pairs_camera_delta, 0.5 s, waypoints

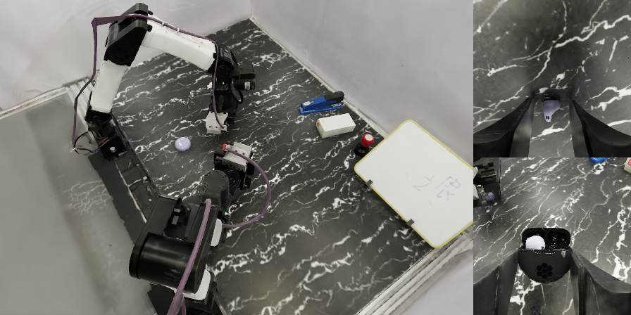R 13 2 855, 36 -73 57, 93 34 -15, 50. L -41 -132 1051, -2 66 75, -99 -10 7, 33. Camera 831, 0 -54 -84

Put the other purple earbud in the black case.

R: position x=+0 y=+0 z=+0 grip=-43 | L: position x=+0 y=-4 z=-8 grip=-33
